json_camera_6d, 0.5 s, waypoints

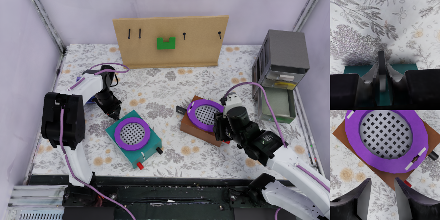R 199 63 906, -26 -30 92, 96 -21 20, 36. L -213 26 1057, -2 45 89, 75 -58 31, 10. Camera 972, -2 -50 -87
{"right": {"position": [0.199, 0.063, 0.906], "rotation": [-0.134, -0.929, -0.346, 0.956, -0.213, 0.202], "gripper": 0.036}, "left": {"position": [-0.213, 0.026, 1.057], "rotation": [-0.661, -0.676, 0.325, 0.750, -0.584, 0.312], "gripper": 0.010}}

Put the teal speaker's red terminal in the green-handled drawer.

{"right": {"position": [0.035, 0.153, 0.891], "rotation": [-0.273, -0.890, -0.366, 0.881, -0.384, 0.276], "gripper": 0.036}, "left": {"position": [-0.213, 0.026, 1.057], "rotation": [-0.662, -0.675, 0.327, 0.750, -0.584, 0.311], "gripper": 0.000}}
